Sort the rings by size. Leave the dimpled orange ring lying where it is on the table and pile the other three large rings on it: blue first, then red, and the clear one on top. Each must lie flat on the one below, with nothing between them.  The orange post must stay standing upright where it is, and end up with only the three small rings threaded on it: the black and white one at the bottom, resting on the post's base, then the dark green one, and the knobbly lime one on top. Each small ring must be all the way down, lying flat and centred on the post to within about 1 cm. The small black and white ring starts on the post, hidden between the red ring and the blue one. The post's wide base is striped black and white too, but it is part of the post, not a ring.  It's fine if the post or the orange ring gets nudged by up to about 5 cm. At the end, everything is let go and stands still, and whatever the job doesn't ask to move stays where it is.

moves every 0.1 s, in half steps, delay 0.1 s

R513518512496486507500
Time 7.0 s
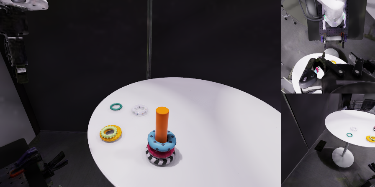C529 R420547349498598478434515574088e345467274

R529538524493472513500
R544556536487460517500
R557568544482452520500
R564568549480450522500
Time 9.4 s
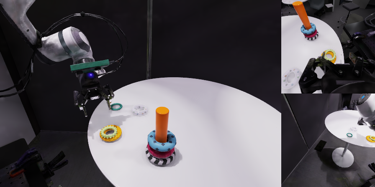C529 R458596380534568435411502455088e405466344

R526514521492490498500
R524512519494492499500
R524512519494494499500
R523510516494494499500
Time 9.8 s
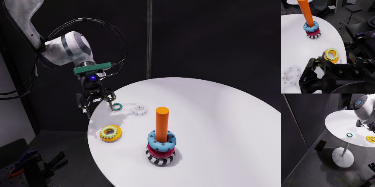C529 R460599381536566435412501452088e406468347

R525510517494492499500
R523508514494494499500
R519504513496496499500
R515500512
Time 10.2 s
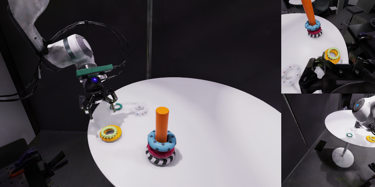C529 R462601382538565435413500450088e408470349

R514496510
R514494510
R514492508
R513494507
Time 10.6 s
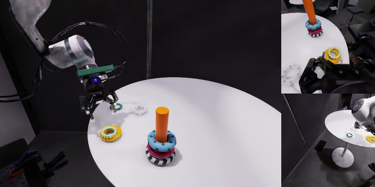C529 R463601383538565435414500450088e408470350

R507496504
hold
hold
hold
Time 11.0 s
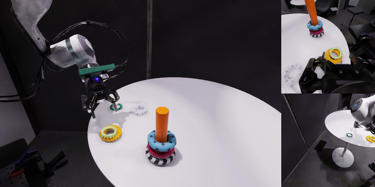C529 R464601384539565434414500449088e408471350

hold
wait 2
R503514488500500500492
R504532478500500500492
R506546470500500500493
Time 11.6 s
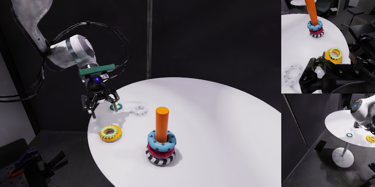C529 R464601383539564434414500449080e409472351

R504554468
R503552472
R502548478506500500500
R500540484508500500500
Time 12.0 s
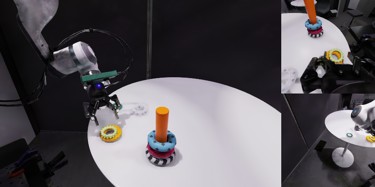C529 R466607379539562432414498449079e411474353

R498536485509500498500
R497532487509502498500
R497530487508502500500
R497526489508502500500
